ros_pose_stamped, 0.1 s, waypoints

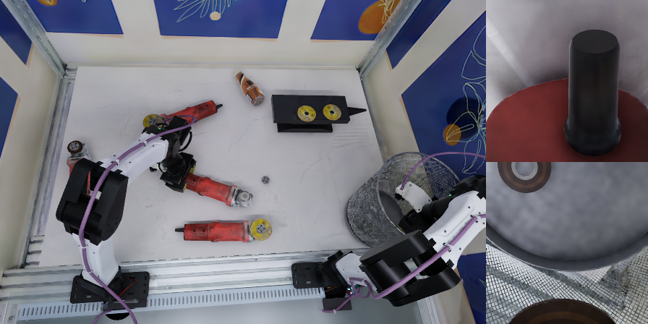R 119 -517 163, 3 -3 -100, 55 -83 4, 43. L 305 107 30, -12 -24 -96, 92 -40 -1, 49. Camera -18 23 925, 39 -10 -91, -6 -99 9
right_pose: {position: {x: 0.1188, y: -0.5169, z: 0.1632}, orientation: {x: 0.957, y: 0.288, z: 0.009, w: 0.016}}
right_gripper: {position: 0.0425}
left_pose: {position: {x: 0.3053, y: 0.1070, z: 0.0298}, orientation: {x: 0.827, y: 0.546, z: -0.117, w: 0.069}}
left_gripper: {position: 0.0492}

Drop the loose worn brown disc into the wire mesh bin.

right_pose: {position: {x: 0.1258, y: -0.5275, z: 0.1417}, orientation: {x: 0.957, y: 0.291, z: 0.006, w: 0.015}}
right_gripper: {position: 0.0364}
left_pose: {position: {x: 0.3048, y: 0.1072, z: 0.0301}, orientation: {x: 0.827, y: 0.547, z: -0.112, w: 0.072}}
left_gripper: {position: 0.0070}
